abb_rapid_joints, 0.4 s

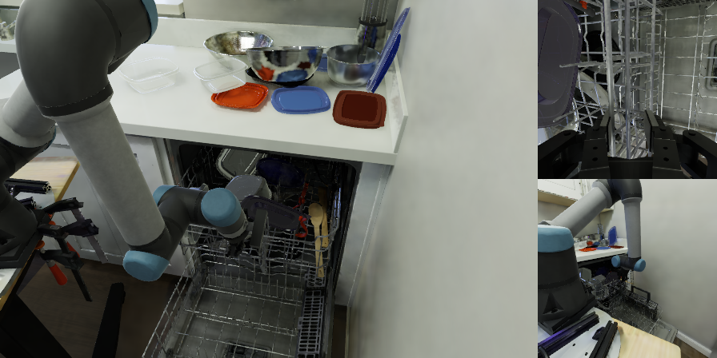R joints -196 -40 122 -172 -63 -1, 524 103 -235, 11 44 -89, -24 -86 -45, 30. Camera 564 -537 521, 4 76 -65, 100 -6 -1
MoveAbsJ [-196.3,-39.6,122.1,-171.6,-62.9,-1.2], vmax, fine, tool0;
g_MoveTo 29.8;

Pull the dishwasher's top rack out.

MoveAbsJ [-200.9,-40.6,123.6,-170.0,-63.1,-6.1], vmax, fine, tool0;
g_MoveTo 29.7;
